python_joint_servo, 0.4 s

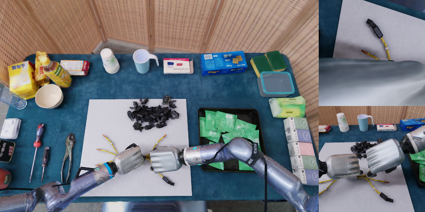R joints 40 -92 51 -77 -45 -48 -118, 295 -45 72, -10 -6 -99, -31 95 -3, 37, tips -24 89 120, -39 122 139, -48 81 99, -53 75 77, -67 75 62. L joints -36 -90 -13 -96 92 30 68, 317 84 28, 25 5 -97, 25 -97 2, 12, tips -2 93 114, 16 108 142, 21 86 90, 34 80 75, 51 84 68. Camera 222 -29 840, 37 1 -93, 1 -100 0
right.servo_j([0.692, -1.601, 0.882, -1.344, -0.778, -0.838, -2.059])
right.gripper.move(0.037)
right.move_thumb(-0.024, 0.089, 0.120)
right.move_index(-0.039, 0.122, 0.139)
right.move_middle(-0.048, 0.081, 0.099)
right.move_ring(-0.053, 0.075, 0.077)
right.move_little(-0.067, 0.075, 0.062)
left.servo_j([-0.636, -1.573, -0.235, -1.671, 1.599, 0.523, 1.193])
left.gripper.move(0.012)
left.move_thumb(-0.002, 0.093, 0.114)
left.move_index(0.016, 0.108, 0.142)
left.move_middle(0.021, 0.086, 0.090)
left.move_ring(0.034, 0.080, 0.075)
left.move_little(0.051, 0.084, 0.068)

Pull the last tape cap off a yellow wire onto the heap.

right.servo_j([0.744, -1.672, 0.898, -1.147, -0.765, -1.161, -2.336])
right.gripper.move(0.036)
left.servo_j([-0.639, -1.572, -0.234, -1.668, 1.591, 0.513, 1.195])
left.gripper.move(0.011)
left.move_thumb(-0.002, 0.092, 0.115)
